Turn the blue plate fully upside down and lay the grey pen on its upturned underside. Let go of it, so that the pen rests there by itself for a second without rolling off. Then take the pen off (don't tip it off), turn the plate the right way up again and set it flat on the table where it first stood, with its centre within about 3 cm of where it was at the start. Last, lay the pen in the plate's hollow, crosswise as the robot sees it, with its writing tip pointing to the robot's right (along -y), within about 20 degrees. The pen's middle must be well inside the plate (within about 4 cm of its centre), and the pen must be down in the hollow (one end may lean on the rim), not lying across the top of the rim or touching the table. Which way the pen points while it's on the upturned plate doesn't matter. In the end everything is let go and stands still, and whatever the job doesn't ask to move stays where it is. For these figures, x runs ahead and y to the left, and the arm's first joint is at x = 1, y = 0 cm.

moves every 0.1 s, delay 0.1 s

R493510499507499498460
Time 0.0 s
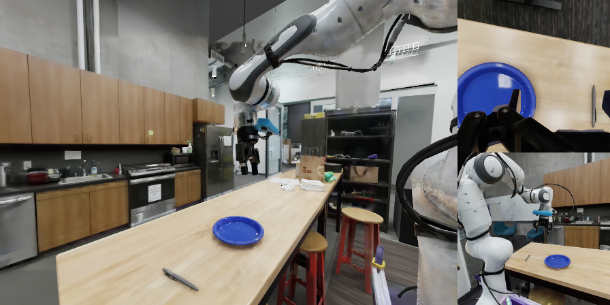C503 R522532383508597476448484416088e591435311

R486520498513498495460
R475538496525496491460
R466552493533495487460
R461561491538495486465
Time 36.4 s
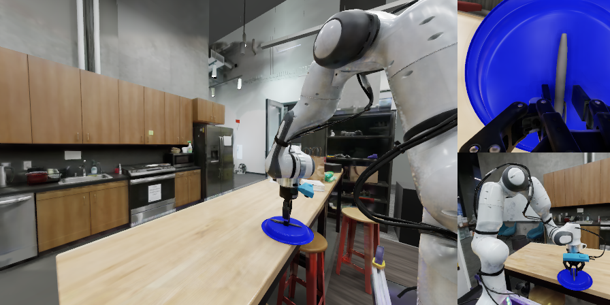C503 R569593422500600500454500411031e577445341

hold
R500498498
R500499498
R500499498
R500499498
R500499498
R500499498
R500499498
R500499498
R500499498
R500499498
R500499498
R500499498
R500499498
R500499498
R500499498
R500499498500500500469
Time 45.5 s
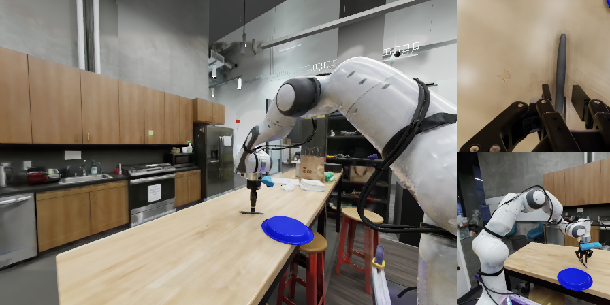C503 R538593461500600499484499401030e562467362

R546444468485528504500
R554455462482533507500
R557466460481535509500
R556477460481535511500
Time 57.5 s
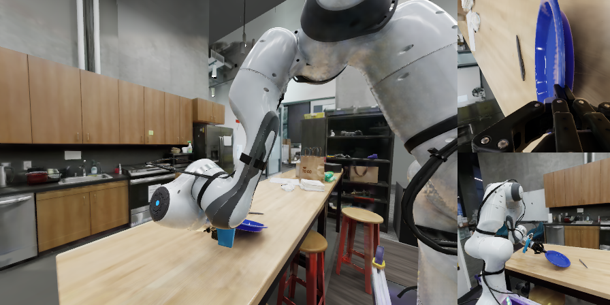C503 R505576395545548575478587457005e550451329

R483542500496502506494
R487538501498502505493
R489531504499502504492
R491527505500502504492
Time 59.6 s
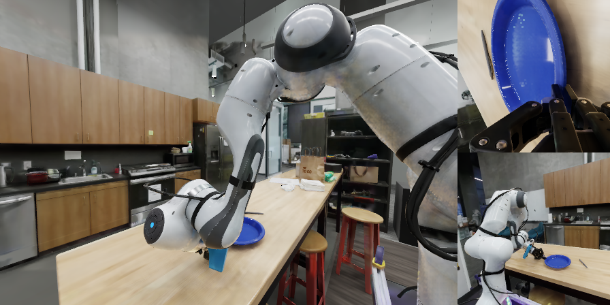C503 R499594393543554572472584454009e541460335

R501497499
R501497500
R502497500
R502497500
R502497500
R502497500
R502497500
R502498499
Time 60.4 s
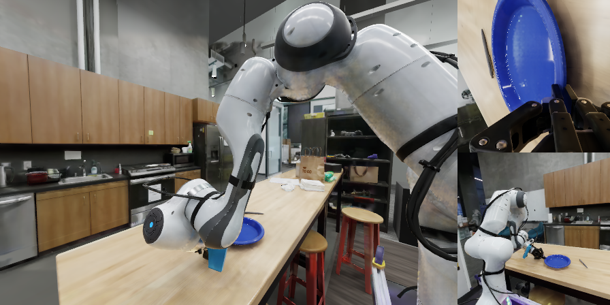C503 R499593393543554572472584454009e541460334

R503498499
R503499499
R503499499
R503500499
R502500500
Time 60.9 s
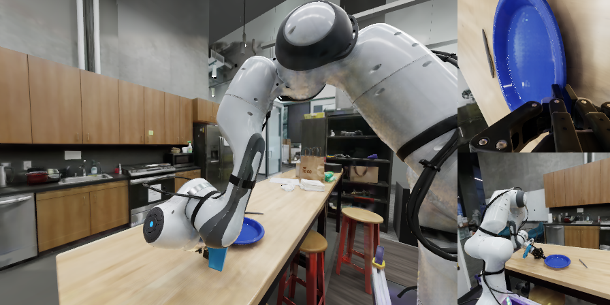C503 R499593393542554572472584454009e541460334

hold
hold
hold
R501500500500501500522
R500500500500501500522
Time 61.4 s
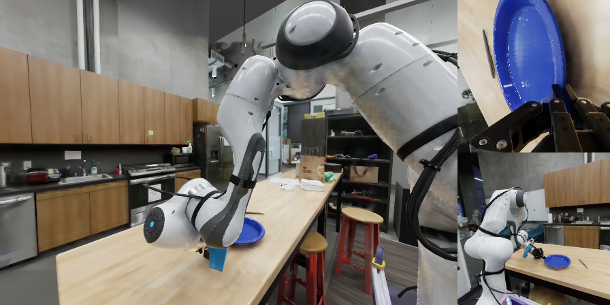C503 R499593393543554572472584454009e541459334

R500500500500501500521
R500500500500501500512
hold
hold
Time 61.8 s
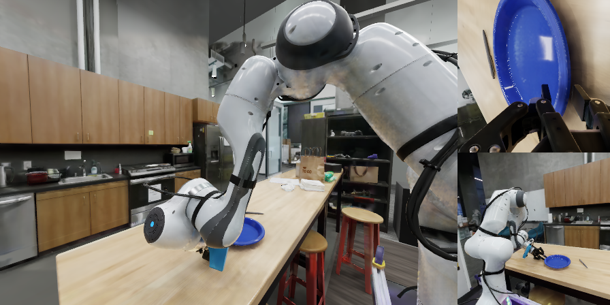C503 R500593393543554572472584454031e541459334

hold
hold
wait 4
R494496493499500500500
R490491485
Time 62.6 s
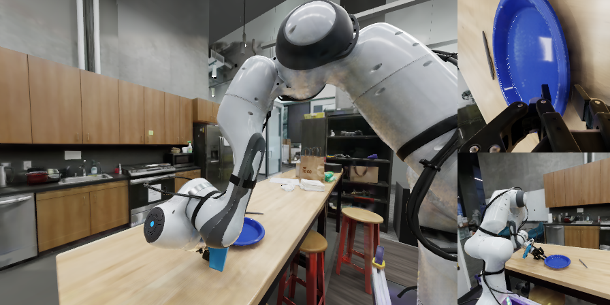C503 R500593393543555572471584454031e542459334

R492476490492498504500
R496461497486495507500
R513454526478491511500
R532452550473488513500
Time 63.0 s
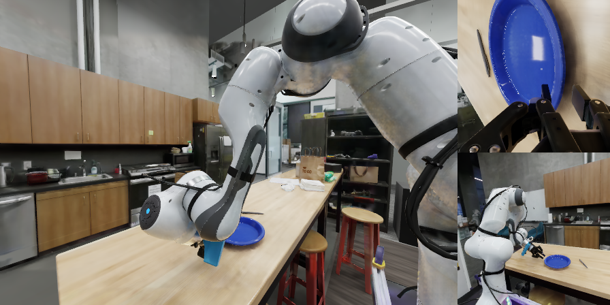C503 R496590390541559569468581450031e543457333

R549460569471486513500
R557469576472485512500
R556481573473484511500
R547491564475484509500
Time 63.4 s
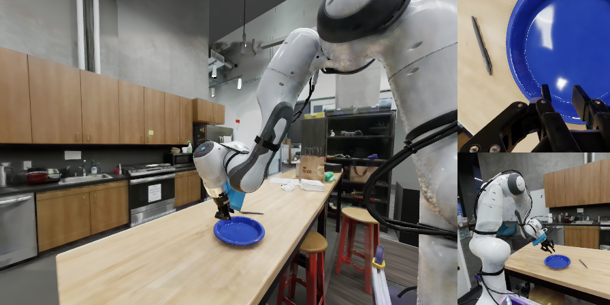C503 R508577413524583550463555425031e565445333

R530498545482486506500
R524503544483486505500
R512505533488488504500
R515508545485487505500
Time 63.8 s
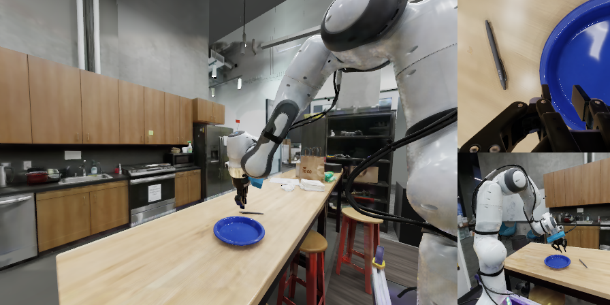C503 R521574429513593534467536413031e573444336

R510510538489489504500
R519516553484487505500
R527521564480486504500
R527525566479486504500
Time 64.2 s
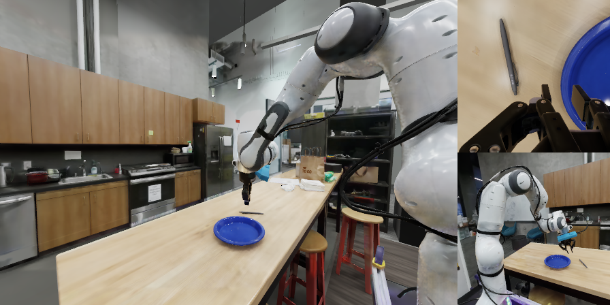C503 R528575440506597522473523406031e576447344

R524528566481487505500
R513528552485490504500
R505526539489492504500
R497518524493493503500
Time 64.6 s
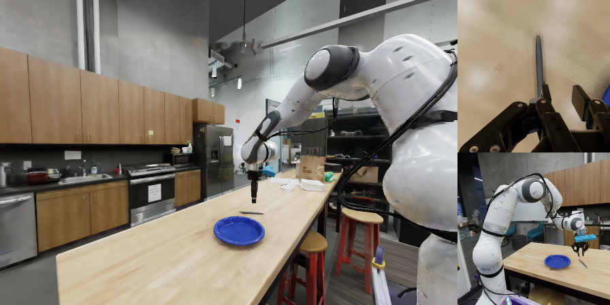C503 R538581456502600505481505402031e579456358

R493511514495495502500
R494505507497496501500
R495502504498496501500
R498501503498496501500
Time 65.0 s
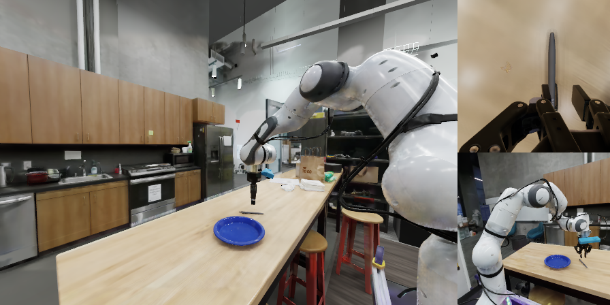C503 R537584460501600501483501402031e579462363

R499502502498497501500
R500503503
R501503502
R501503502
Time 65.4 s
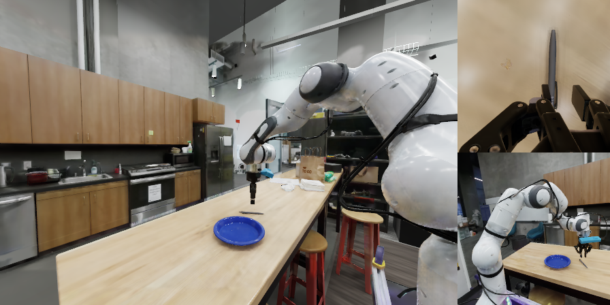C503 R537584461501600500485500401031e579462364

R500501500
hold
R499499499
R499498499
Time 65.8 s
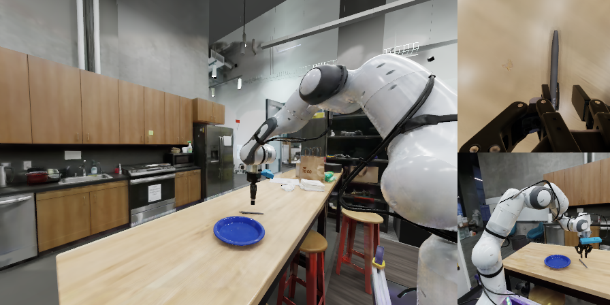C503 R537585461500600499485499401031e579463365

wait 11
R500507499501500500500
R500516499501499499500
R500526499
R499535500
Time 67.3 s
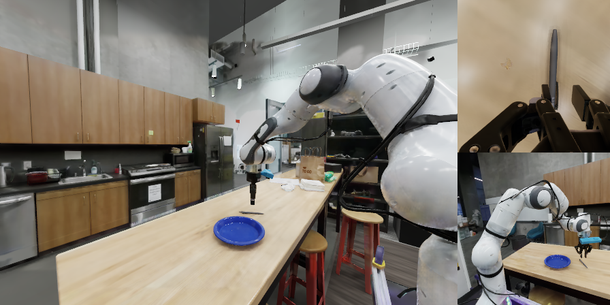C503 R536585461500600499486499401031e579464365

R500535502
R500533504
R501526505503499500500
R501521506503499499500
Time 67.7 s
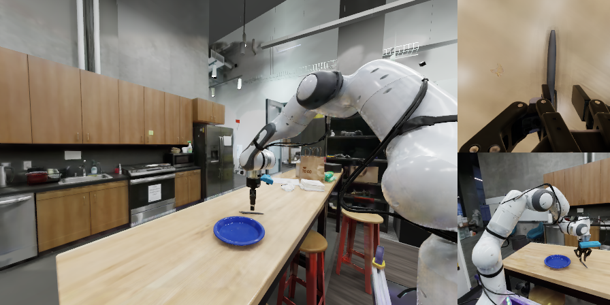C503 R536592459500600498486498401031e578466367

R501516506503499499500
R501514506503499499500
R501512507503499499500
R501512507504499499500
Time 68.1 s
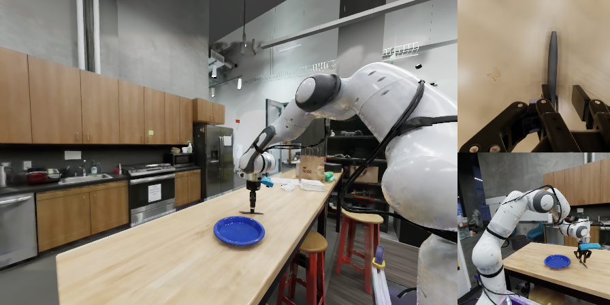C503 R536596459499600497486497401031e578468368

R501511507504499499500
R501511507503499499500
R501510506503499499500
R501509506503499499500
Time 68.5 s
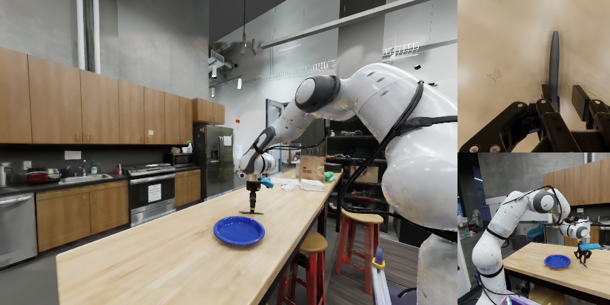C503 R536596459499600498486498401031e578468368

R501508506503499499500
R501508506503499499500
R501508505503499499500
R501506503
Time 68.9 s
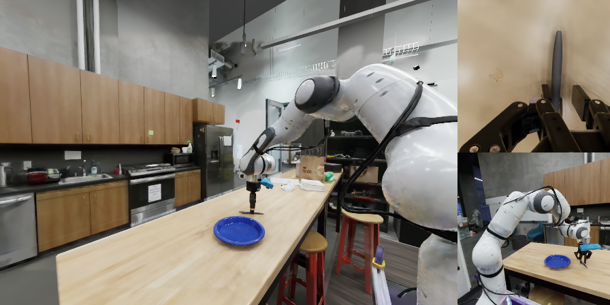C503 R536597460499600499486499401031e578469369

R501503502
hold
hold
hold
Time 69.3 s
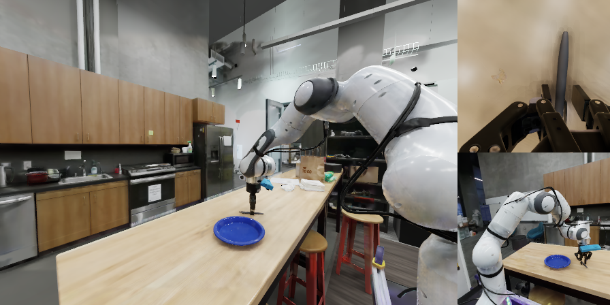C503 R536599461500600501487501401031e578470369

hold
hold
hold
hold
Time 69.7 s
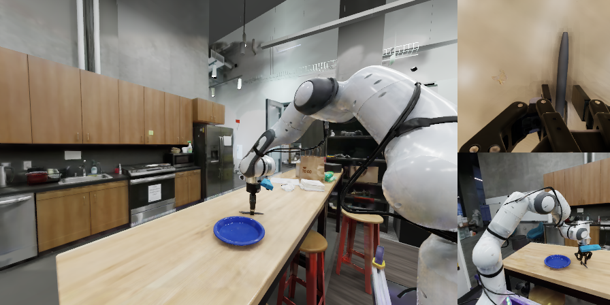C503 R536599461500600501487501401031e578470369

hold
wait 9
R500499499500499499469
R500499499499499499469
R500500498499500500472
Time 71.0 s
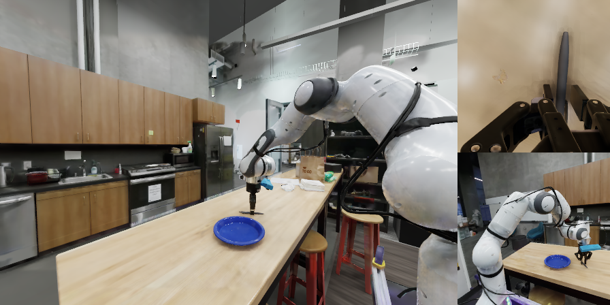C503 R536599461500600501487501401023e578470369

R501500498499500500482
R501500499499500500489
R501500499499500500489
R501500499499500500489
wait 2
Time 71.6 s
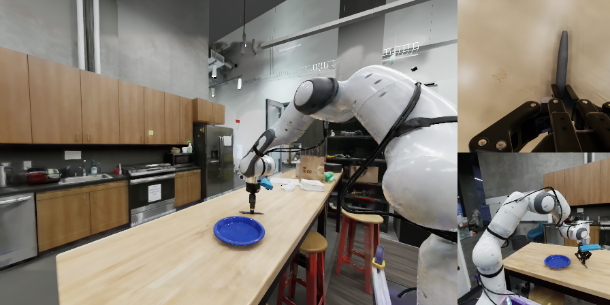C503 R536599461500600501487501401011e577469369

hold
hold
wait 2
R500490499
R499479498
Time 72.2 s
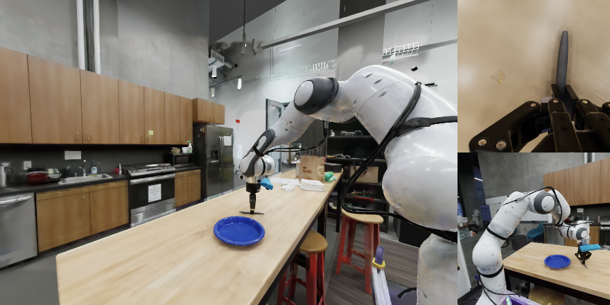C503 R536598461501600500487500401011e577469369

R493463487500494500490
R487450475500488501490
R479452457500476501490
R475460443500467501490
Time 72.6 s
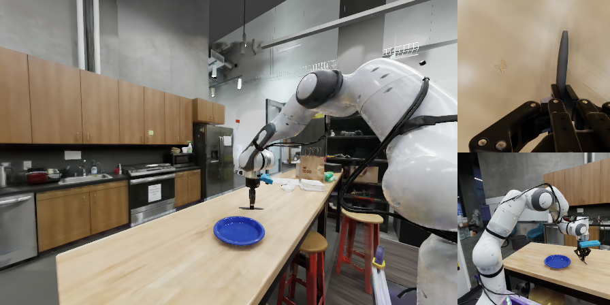C503 R535590459501600501493501400011e578464365

R476474436499461501490
R479486435499459501490
R481495438500458501490
R481500441501457502490
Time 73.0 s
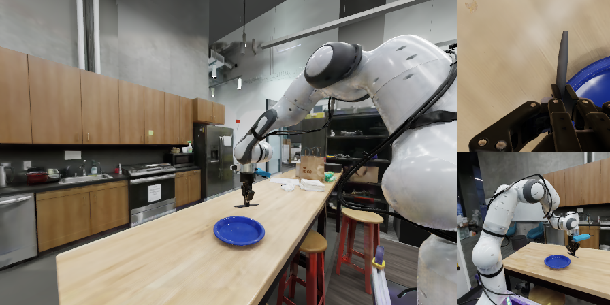C503 R526581442501600499528499404011e578455356

R480507442502456502490
R478512442503456502490
R481521451503464502490
R484527460503472502490
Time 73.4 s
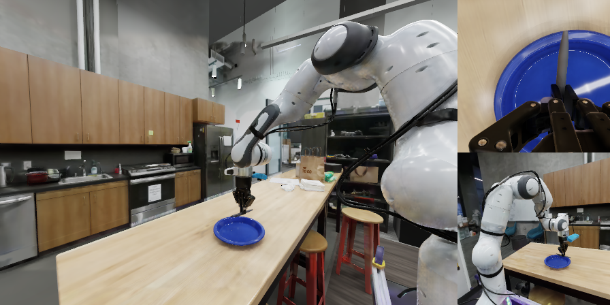C503 R519584425501600498564498423011e577450350

R490529475503481502490
R493529487503488502490
R493525496502492502490
R492522501502495503490
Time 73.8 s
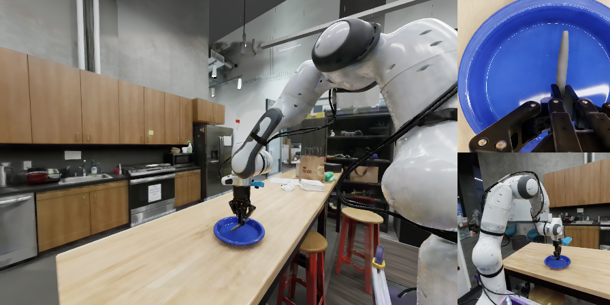C503 R517591415502600499576498435011e576450349

R492517504502496503490
R492514505502497503490
R492511505503497502490
R492508505503497502490
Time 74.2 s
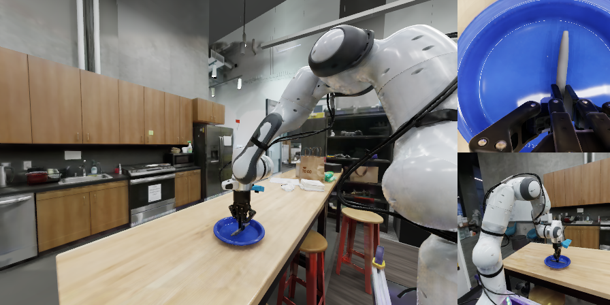C503 R517595414501600498577498436011e576452351

R492506505503497502490
R492505505502498502490
R492505505502498502490
R492505505502498502490
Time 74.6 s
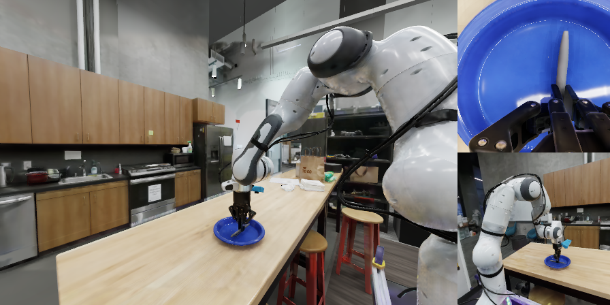C503 R517596414501600498578498437011e576452352

R493505504502498502490
R495503503
R497502503
R499500502
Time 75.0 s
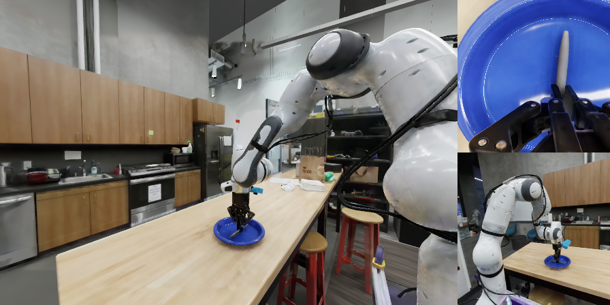C503 R516597415500600500579500438011e575453353

R500499502
R500499502
hold
hold
hold
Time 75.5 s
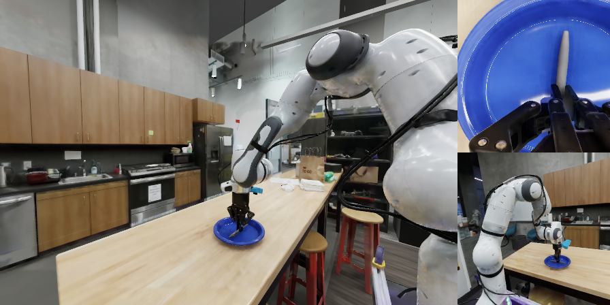C503 R515597416499600501579501438011e575453353

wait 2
R500500499500500500540
R500500499500500500540
R500500499500500500540
R500500499500500500540
